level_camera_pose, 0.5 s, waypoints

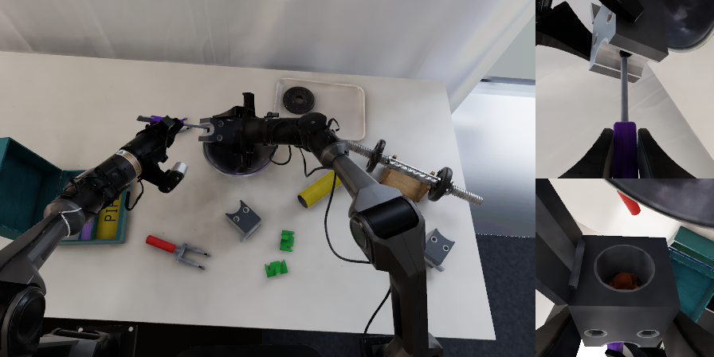R -78 702 444, -91 37 21, -3 45 -89, 52. L -168 657 420, 44 39 81, -54 83 -10, 16. Camera 867, 4 91 42, 100 -5 0
R481676361409537521497545411052 L458664355544539581446583490016

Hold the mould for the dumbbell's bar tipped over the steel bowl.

R481676361409537521497545411011 L461667355545538581446584490000
